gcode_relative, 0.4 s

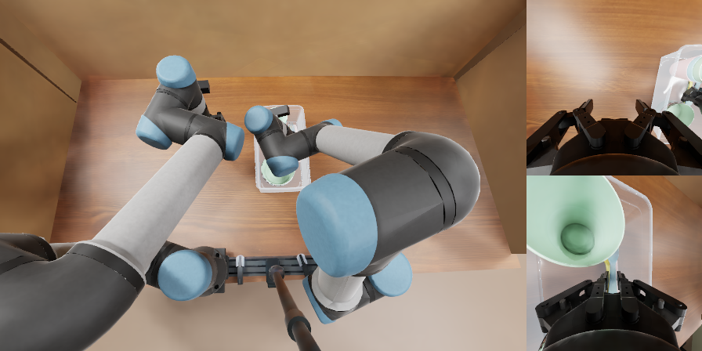R 436 -54 58, 17 -41 -89, 0 -91 42, 18. L 422 237 175, 0 0 -100, 7 -100 0, 85. Camera 40 55 918, 30 0 -95, -2 -100 0

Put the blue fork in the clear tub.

T1 G91 G1 X-0.2 Y0.3 Z34.5 A0.0 B0.1 C0.3 S24.1
T2 G91 G1 X0.0 Y0.0 Z0.0 A0.0 B0.0 C0.0 S85.0
